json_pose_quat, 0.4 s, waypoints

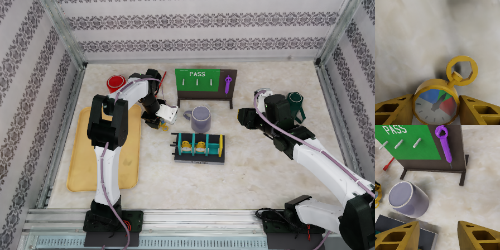R 326 -156 191, 74 37 -57, 23 -92 -30, 34. L 395 167 25, -5 -21 -98, -92 38 -3, 40. Camera -185 17 963, 51 3 -86, 1 -100 -3
{"right": {"position": [0.326, -0.156, 0.191], "rotation": [0.190, -0.884, -0.039, -0.425], "gripper": 0.034}, "left": {"position": [0.395, 0.167, 0.025], "rotation": [0.079, 0.551, -0.827, 0.071], "gripper": 0.040}}

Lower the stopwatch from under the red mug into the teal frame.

{"right": {"position": [0.326, -0.130, 0.193], "rotation": [0.235, -0.873, -0.020, -0.427], "gripper": 0.033}, "left": {"position": [0.393, 0.149, 0.084], "rotation": [0.101, 0.603, -0.770, 0.183], "gripper": 0.028}}
